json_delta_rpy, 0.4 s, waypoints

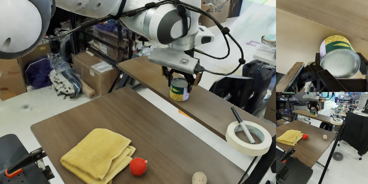R 814 65 167, 13 6 -99, -34 94 1, 64. Camera 252 -408 638, 52 64 -56, 78 -63 0

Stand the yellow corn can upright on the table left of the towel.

{"arm": {"position": {"x": -1.5, "y": -2.9, "z": 41.1}, "rotation": {"roll": -0.7, "pitch": 0.1, "yaw": -0.1}, "grip": 0.27}}
